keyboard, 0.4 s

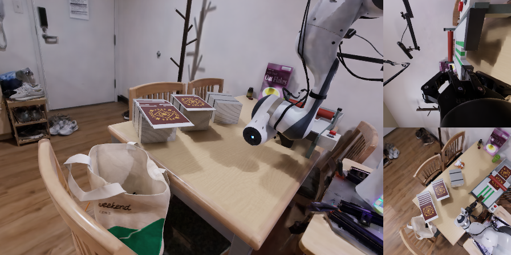R 474 284 857, 66 0 75, -2 100 1, 31. Camera 439, 7 42 90, 99 -15 0

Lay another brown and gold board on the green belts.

> a55 r5 s9 k1 q11 x1
